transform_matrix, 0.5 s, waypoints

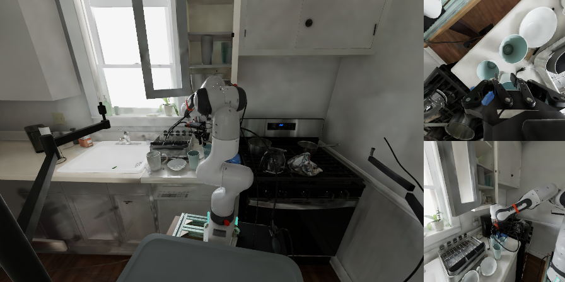R 471 212 191, -5 -9 -99, 48 87 -10, 40. Camera -655 -66 705, 90 17 -39, 18 -98 0
matrix: -0.874 0.483 -0.049 0.471 0.486 0.870 -0.090 0.212 -0.001 -0.102 -0.995 0.191; gripper: 0.040

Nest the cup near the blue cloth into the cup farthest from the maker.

matrix: -0.870 0.490 -0.059 0.474 0.494 0.863 -0.107 0.199 -0.001 -0.122 -0.993 0.153; gripper: 0.041
